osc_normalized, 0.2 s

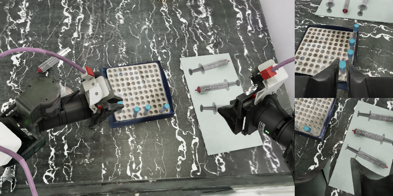R 262 -254 164, 73 46 -51, 53 -85 -1, 36. L 270 1 117, 40 -90 -18, -91 -41 -3, 14. Camera 23 15 703, 41 -13 -90, 1 -99 14

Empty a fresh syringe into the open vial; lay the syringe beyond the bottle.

[0.000, 0.000, 0.000, 0.000, 0.000, 0.000, 0.20, 0.003, -0.003, 0.000, -0.003, -0.003, -0.002, 1.00]
